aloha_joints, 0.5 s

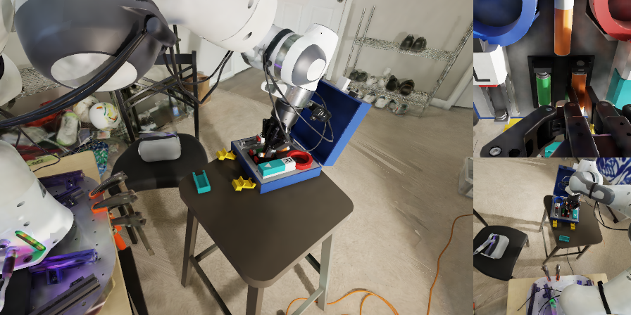R joints -49 57 54 -91 -42 103 -154, 598 -71 4, -31 4 -95, -15 -99 0, 14. Camera 223 -494 441, 41 65 -64, 86 -52 3
[-0.851, 0.989, 0.948, -1.583, -0.725, 1.800, -2.680, 0.16]

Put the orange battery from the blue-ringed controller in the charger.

[-1.022, 0.912, 1.025, -1.865, -0.892, 2.094, -2.562, 0.00]
